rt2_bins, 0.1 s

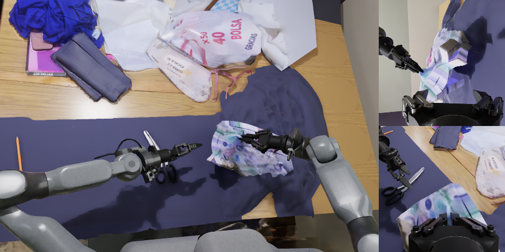R 432 -308 192, 33 58 -75, 87 -50 0, 10. L 402 -136 140, 25 -94 -24, -6 23 -97, 89. Camera 144 204 1222, 30 -27 -92, -7 -96 26

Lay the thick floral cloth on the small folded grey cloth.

0 128 127 128 128 128 128 255 129 128 128 128 128 129 0
